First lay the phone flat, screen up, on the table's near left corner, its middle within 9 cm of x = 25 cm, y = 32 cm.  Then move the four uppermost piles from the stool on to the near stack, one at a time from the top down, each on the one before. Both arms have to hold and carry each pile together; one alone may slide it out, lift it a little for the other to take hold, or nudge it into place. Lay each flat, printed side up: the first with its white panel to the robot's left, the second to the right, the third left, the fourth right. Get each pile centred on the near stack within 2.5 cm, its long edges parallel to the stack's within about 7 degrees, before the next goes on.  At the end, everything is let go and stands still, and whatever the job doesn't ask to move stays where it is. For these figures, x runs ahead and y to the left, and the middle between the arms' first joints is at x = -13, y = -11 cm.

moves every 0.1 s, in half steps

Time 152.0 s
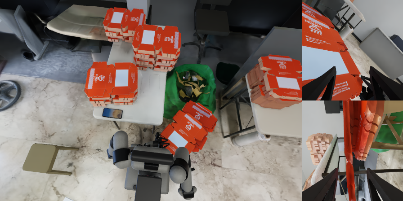C565 R582866274511511599498599489045e564771218 L546837301599503513511431428053e440773274

R548496535488468497500
R546496533488468497500
R546498533486468500500
R543502527486472500500e562484548
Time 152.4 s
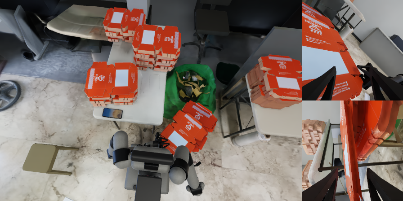C565 R591865281490519598502598481045e576768223 L546837301599503513511431428053e440773274

R535502528486474500500e554486552
R522502534492484499481
R514508535496490498481
R496510519498494498465
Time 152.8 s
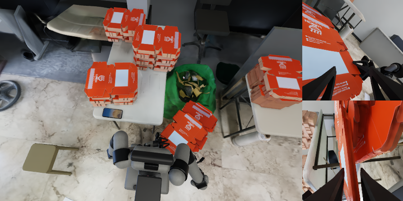C565 R596866286480524595506597476022e583767231 L546837301599503513511431428053e440773274

R491504509502498498475 L498502500498500500500
R494500501503496492483 L498504498496502500500
R496500496503494488484 L497506494494502501500
R496496496506490479484 L497508494492502501500
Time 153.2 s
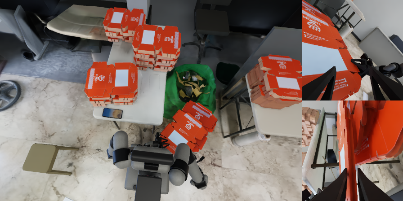C565 R597865288480522596514597481015e582767231 L546838300599503512511429430053e440773274

R495494494509488475490 L497510494490504501500
R497488494511488471486 L495512492488504501500
R495484492513488468486 L493516493488504503500
R493478489515490470486 L491522487482506504500
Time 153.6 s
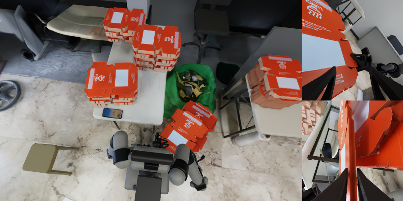C565 R597862289477517596535593492014e581767228 L546841299599506509510423437053e440773274

R497470490517490470490 L488528485478506504500
R507474487513504489490 L488532483474504505500
R517482486509516505490 L492532483472504505500
R519490492508526517490 L499524490476502505500
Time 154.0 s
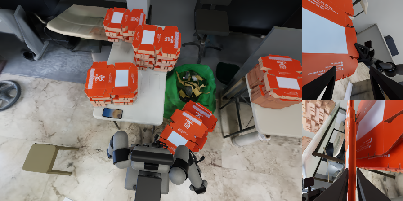C565 R595857287480509598538592499012e580766224 L543847294599511504511413451053e440773275

R526492497510532521490 L508512499484500502500
R528492501510534521490e486508500 L512506503486500500500
R530492501510534519490e488508499 L510508501486500500500
R520496500510532521491 L510510497484500502500
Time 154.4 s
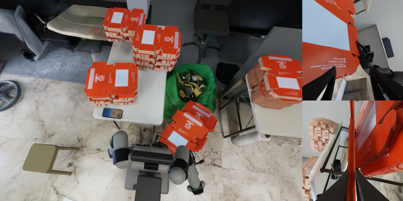C565 R597857287499502600522598498010e576768223 L545849293599512502512409461053e442774275

R512498499512534521491 L512510497484500502500
R497498506515532523491 L514510498484500502500
R482494516517530524491 L514508502482498502500
R469488534521528526491 L518506502482498500500e515508494
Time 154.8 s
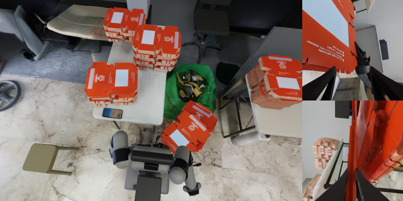C565 R596859285521499598506600499010e570770221 L547851292599513500513405473053e444775275

R466486538521526526491 L518508502486498502500e517508492
R477486533518516516491 L514504498492498501500
R481486526515512512491 L511504489492500501500
R483486526513510513491 L509506493490500501500
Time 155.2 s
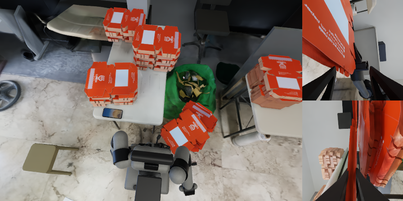C565 R591859288532497595495600505010e564773221 L549852292599513500513403479053e446776275

R481482530515510512491e463512496 L512504497492500501500
R483482528513508511491e464512498 L510502501494498501500
R486484522513508507491 L506502501
R494486519511506505491 L504504500
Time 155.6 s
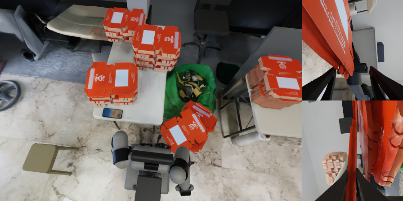C565 R587859291537496593489599509010e559774220 L551852292599513500513403481053e448776275

R496484521510506503491 L504504498494500501500
R494484523511506505491 L506504497
R492484523511506507491 L506502501
R494484519511506505491e474506501 L504500504498498500500
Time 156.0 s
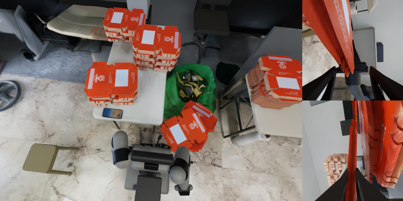C565 R586859293540495592487598511010e557774220 L551852292599513499513402484053e448776275

R496486517508504503491e478506500
R497488512506502501491
R499488510506500501491
R501490510506500501491
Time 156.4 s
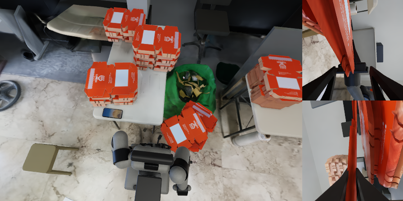C565 R586859293541494591486598512010e555775220 L551852292599513500513402484053e448776275

R501490510506500501491
R499490510
R499490508
R501492508
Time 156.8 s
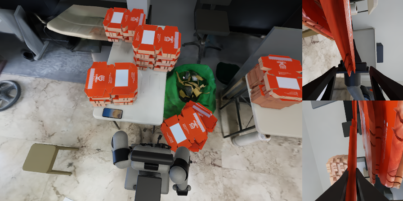C565 R586858294541494591485598514010e555775220 L552852292599514500513402485053e448776275

R502494504
R502496502
R502496502
R502496502
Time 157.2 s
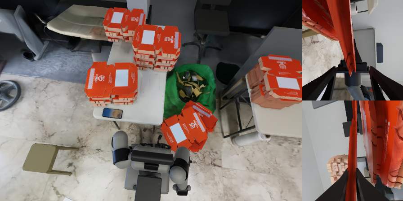C565 R585858294541493591485598515010e555775220 L552852292599514500513402485053e448776275

hold
hold
L493494489496494500500
L487488477492488501500
L503498472490488501500
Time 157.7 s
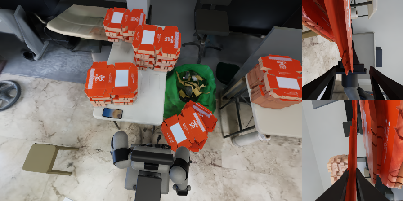C565 R586857294541493591485598515010e555775220 L551851291599514505515402489053e447776273

L527512469490492503500
L543508487
L543500503
L529502511502502500500
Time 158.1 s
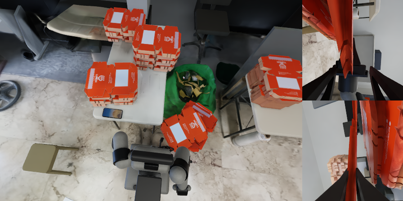C565 R586857294541493591485598515010e555775220 L558852288599515507515401494053e452778270

L521504510
L517504504
L509502505
L508500503502504500500
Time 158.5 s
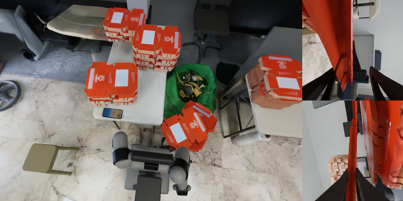C565 R586857294541493591485598515010e555775220 L561853288599515506515401494053e455779271

L508504503
L511502507
L509498509
L505500506502502500460
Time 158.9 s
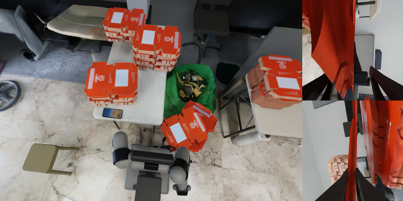C565 R586857294541492591485598515010e555775220 L563853289599515506516401494046e457779272

L500506504502502500460
L498506504502502500461
L498500504502502500481
L498498504502502500491
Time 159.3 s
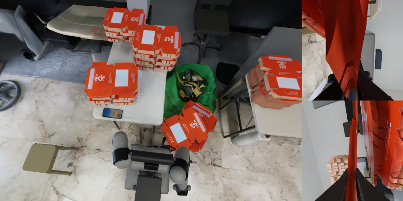C565 R586857294541492591486598515010e555775220 L563854289599515505516401493010e458779272

L498498504502502500491
L498500502502502500491
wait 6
R506496503502498500491 L507494509
R513490509502494500490 L514488515504502502491
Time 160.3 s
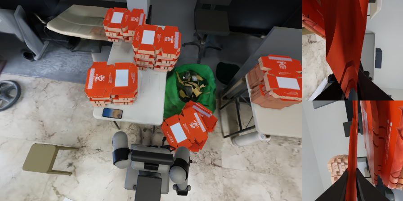C565 R586857294541492591485598515011e555775220 L563854289599515504515401493010e458779273

R528472521506486499490 L532468533506506501491
R543458529508480497490 L548454551508508503491
R553442544510474497490 L560438570510506503491
R552434553512468497490e553486508 L563430580512504503491
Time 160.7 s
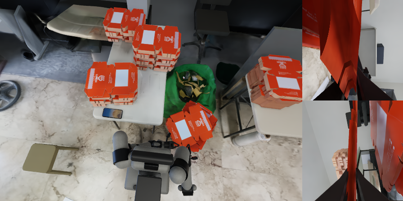C565 R595848301527486595484597519010e565772220 L572844297599517498516402486010e460777279

R540432552510464495491e553482508 L553428577510498501491
R526436550505462493491 L540432574508492499491
R509442541501460494491 L521438564506486499491
R498444536499458494491 L512440557504484500491e493506487
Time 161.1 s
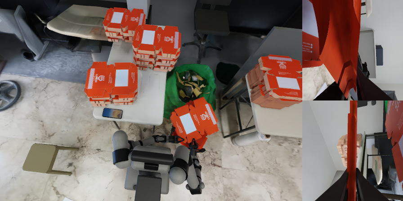C565 R602833312502479598484597521010e577768223 L580831307599515500515403483010e462776282

R488444536499458492491 L500442556504482498491e486508479
R482448534497458492491 L492446555502480498491
R478444535497458492491 L486444554500480498491
R474442535499458492491e540472516 L482440554500478498491
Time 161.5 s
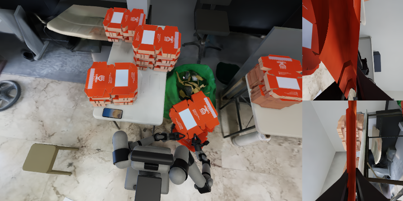C565 R600821319475479595485597517010e587761226 L579819313599513508514402485010e458777279

R468436540501458492491e536474518 L476434559502478496491
R464434542501460492491 L471432562502478496491
R455428545499460490491 L459428565502482498491
R447424548501460490491 L449422570502482498491
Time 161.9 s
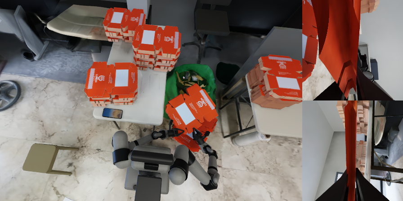C565 R593806329449479584486598516010e595756231 L574805320598510518512402486010e451776277

R435426551503464492491 L436424573504486498491e454492499
R427428550503468492491 L425428573506488497491e450488501
R430444538503476494491 L426444560504490498491
R434462525502482496491 L433458552504494500491
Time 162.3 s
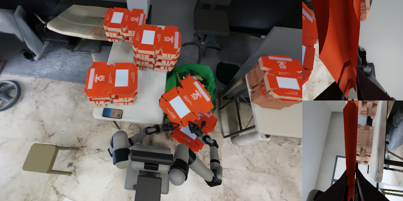C565 R581793337433480572489598517010e599752235 L563793329597507521510402485010e442774277

R438470523500486498491 L435466547504496502491
R459480514500490498491 L454478537504494502491
R457480513500492500491 L452478535504494502491
R441480512500490498491e492512503 L438474537
